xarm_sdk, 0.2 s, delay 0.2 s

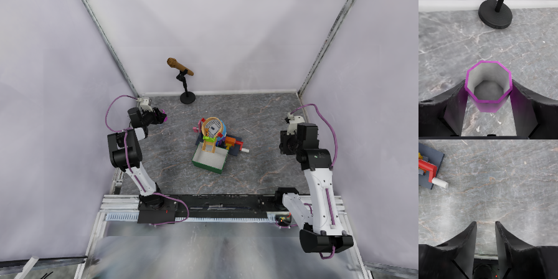R 213 -296 238, 71 5 -70, 8 -100 1, 27. L 492 339 119, 88 -36 -31, -30 -93 23, 52. Camera -173 0 971, 50 5 -87, 1 -100 -5
right.set_servo_cartesian([212.5, -295.7, 237.9, 179.0, -45.4, 5.2])
right.set_gripper_position(269)
left.set_servo_cartesian([491.8, 339.3, 119.1, 143.5, -67.6, 16.6])
left.set_gripper_position(527)

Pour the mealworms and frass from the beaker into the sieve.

right.set_servo_cartesian([212.7, -296.0, 238.1, 178.9, -45.5, 5.2])
right.set_gripper_position(271)
left.set_servo_cartesian([506.2, 380.7, 100.9, 169.6, -79.2, -8.4])
left.set_gripper_position(121)
